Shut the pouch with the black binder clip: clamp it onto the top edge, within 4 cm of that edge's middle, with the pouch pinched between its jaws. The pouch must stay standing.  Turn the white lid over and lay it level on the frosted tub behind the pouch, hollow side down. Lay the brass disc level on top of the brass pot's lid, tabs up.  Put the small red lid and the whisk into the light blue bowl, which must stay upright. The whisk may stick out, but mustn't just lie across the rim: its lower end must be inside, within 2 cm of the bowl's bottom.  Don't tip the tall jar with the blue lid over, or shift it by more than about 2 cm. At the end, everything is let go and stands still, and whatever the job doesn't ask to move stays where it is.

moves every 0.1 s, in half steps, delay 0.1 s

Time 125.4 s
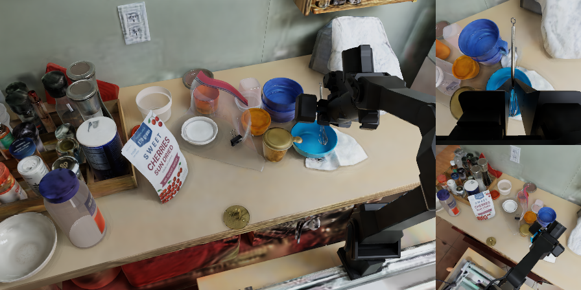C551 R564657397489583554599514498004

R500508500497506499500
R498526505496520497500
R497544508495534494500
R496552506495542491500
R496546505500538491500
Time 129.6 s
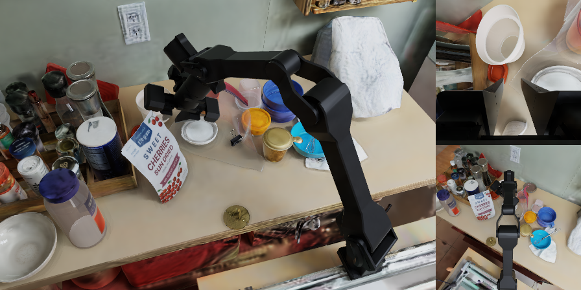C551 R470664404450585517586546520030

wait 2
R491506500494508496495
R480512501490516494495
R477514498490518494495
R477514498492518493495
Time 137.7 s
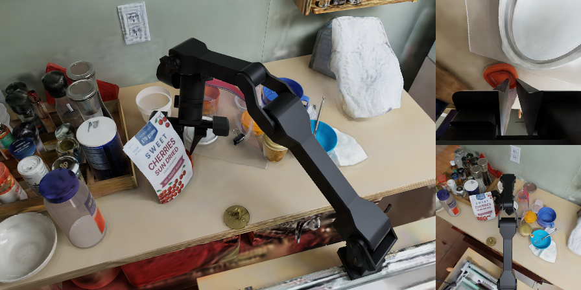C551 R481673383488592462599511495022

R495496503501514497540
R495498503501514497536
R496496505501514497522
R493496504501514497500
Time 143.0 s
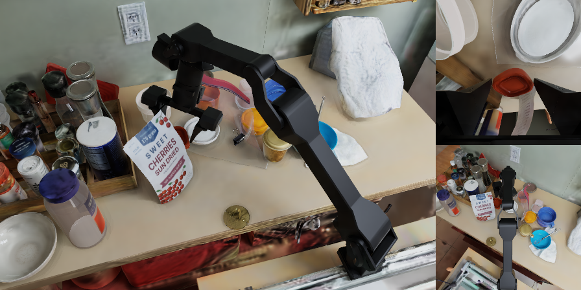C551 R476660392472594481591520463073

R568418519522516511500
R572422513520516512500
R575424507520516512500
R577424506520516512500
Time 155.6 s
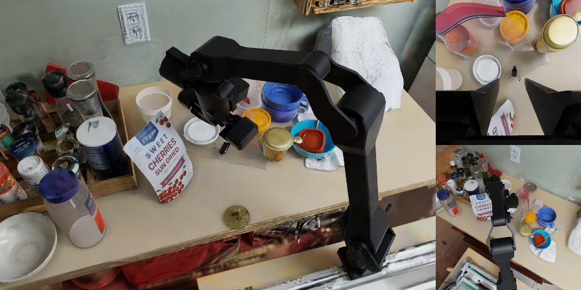C551 R502653386513595529572511431044

R502510499504500498500
R500508500
R503508501504500498500
R502506499
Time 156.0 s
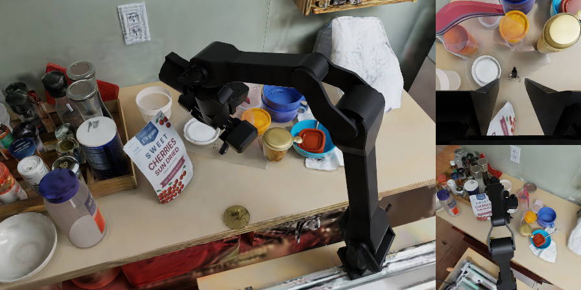C551 R503655386514594531572512431044

R503508501504500498500
R501508502
R501508502
R500508500502500499500
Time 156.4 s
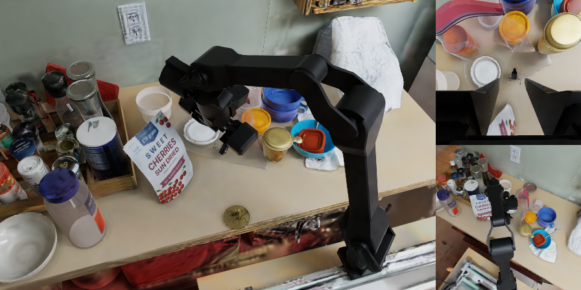C551 R503657386515593533572513432044

R502508499
R502504499
hold
hold
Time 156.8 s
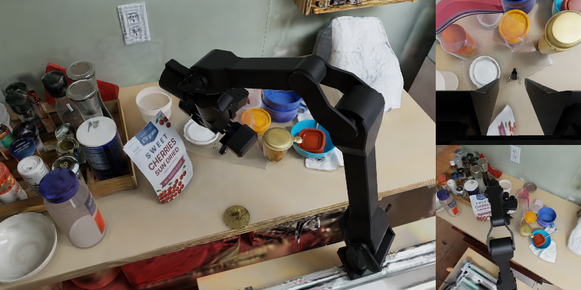C551 R503658386515593533572513432044

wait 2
R495528498
R488580495
R490596489502502499500
R495556491
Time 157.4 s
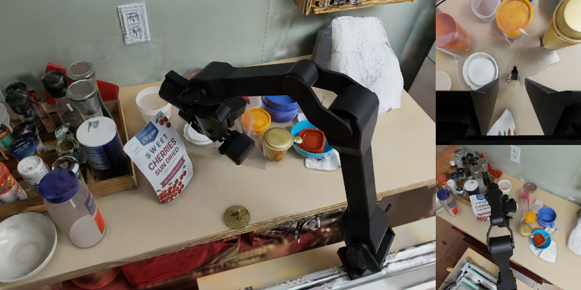C551 R502670385515593534572513431044

R497512499
hold
hold
hold
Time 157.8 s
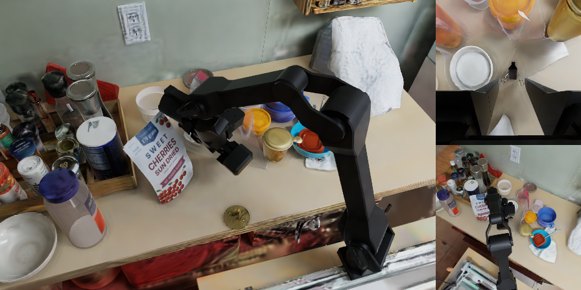C551 R502671384516593534571513431044

hold
R500500500500500500483
R500500500500500500483
R500500500500500500494
R502502499497500499506
R500502500497500499495
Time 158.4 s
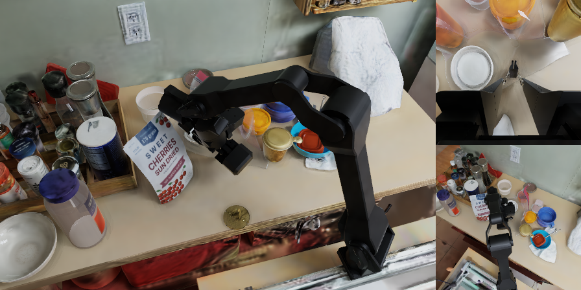C551 R502671385516593534571513431028

R500500500
hold
hold
hold
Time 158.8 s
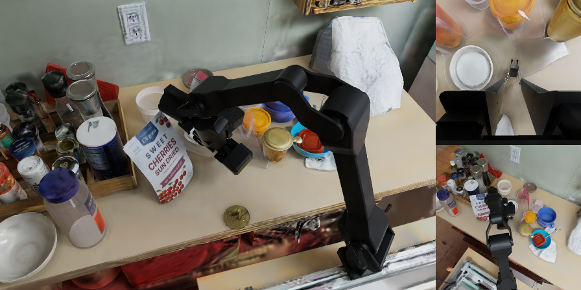C551 R502671385516593533571513431027

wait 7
R502498504488500506500
R503496505475500513500
R507494505468500516500
R510496506468500516500
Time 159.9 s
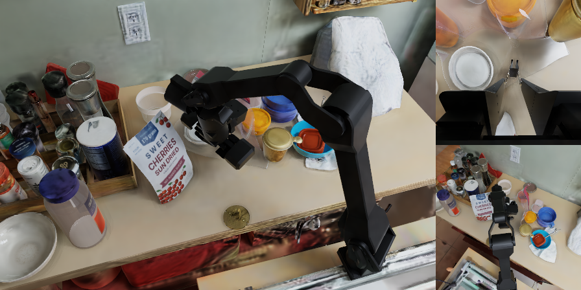C551 R502670386509597520570508429027

R506498504479500508500
R506500504483500506500
R505500504482500509500
R510502506480502510500
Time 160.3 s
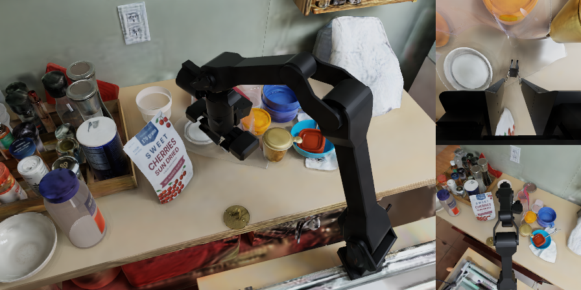C551 R504670386504600508570503428027

R507500505489500505500
R507502505
R505502506
R507502505
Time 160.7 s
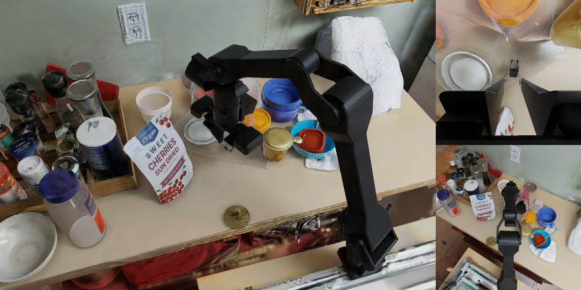C551 R505670388500600501569501428027

R507502505
R506502504
R506504504
R506504504
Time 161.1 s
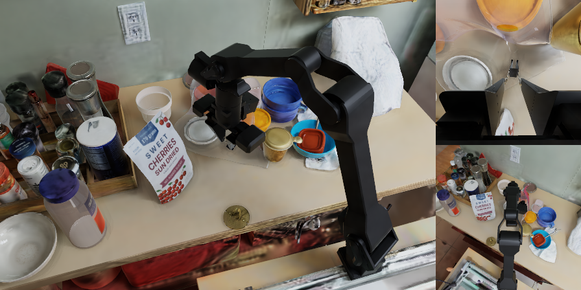C551 R506670389500600501569501428027

R507504505
R507504505
R507504505
R506504504
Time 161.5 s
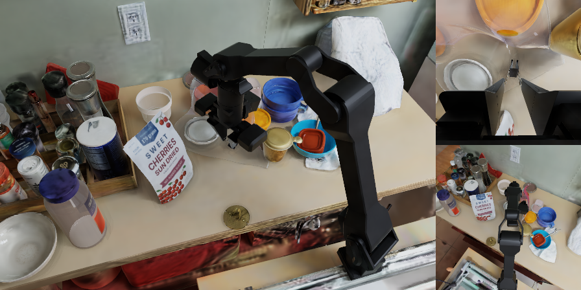C551 R507670390500600501569501428027

R505504502
R503504501
hold
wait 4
R502502499499500498486
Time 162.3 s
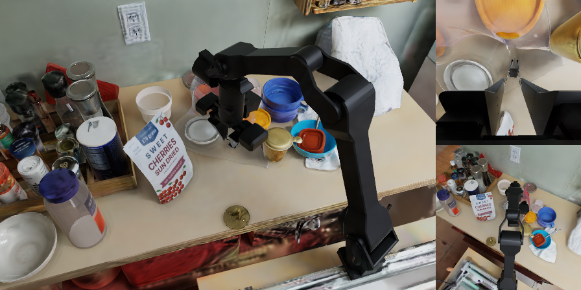C551 R508670390500600501569501428027

R502502499499500498486
R500500500500500500493
hold
hold
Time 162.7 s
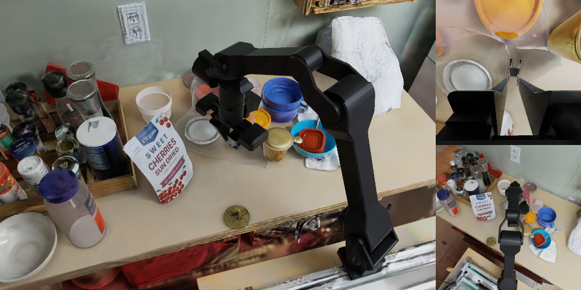C551 R508670390500600501569500428017

hold
R500472500500500500507
R500442500
R486416487500500504500
R476406470499498507500
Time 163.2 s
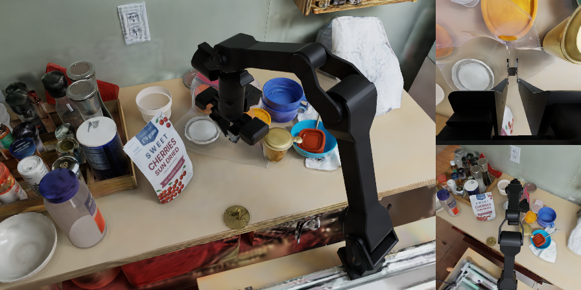C551 R508661390500600501570500428016

R463404458500496509500
R457408455500496509500
R450414456500496509500
R448416455500496509500
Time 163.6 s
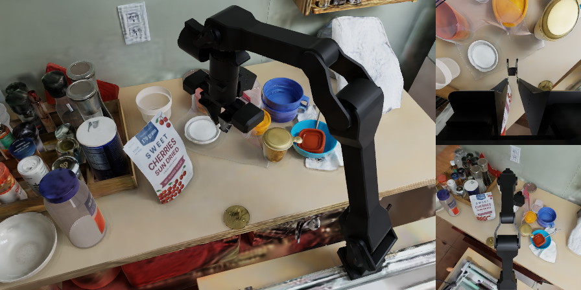C551 R500645382495600500571503430016

R468448473
R489484492
hold
hold
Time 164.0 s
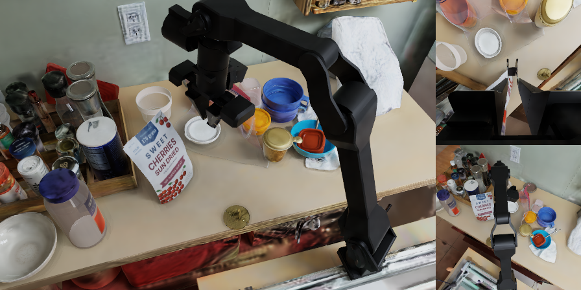C551 R495637378492600500571505430016

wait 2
R478492493499496507500
R425472476497486524500
R367448451494476546500
R344430427492468556500
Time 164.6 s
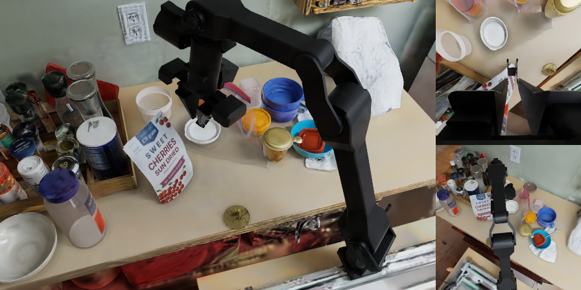C551 R482632373478597497576515436016

R359428422491466552500
R409448441493476535500
R461478473497490515500
R493496495
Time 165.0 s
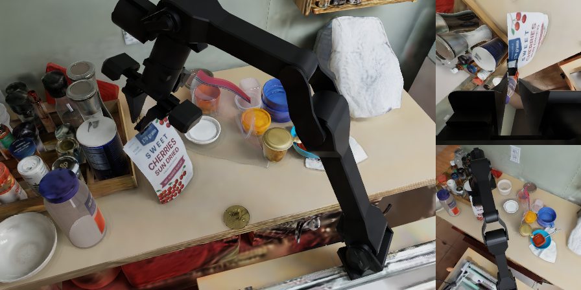C551 R462623362455588487579532448016

hold
hold
hold
hold
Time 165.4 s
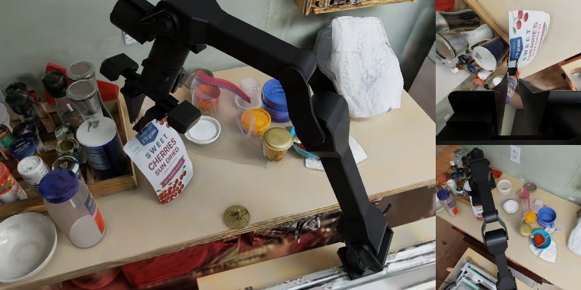C551 R461623362455588487579533448016

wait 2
R497514511496500497500
R495542525495500494500
R495550530495500494500
R497532517
R498508505
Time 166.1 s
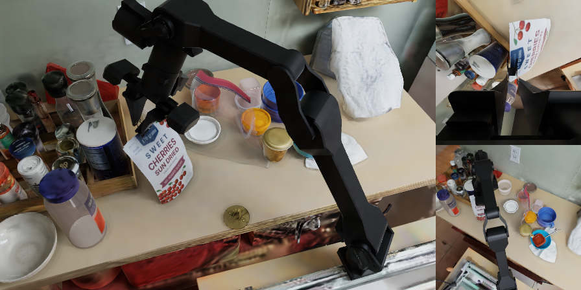C551 R461629366457589485580529447016

hold
hold
hold
hold
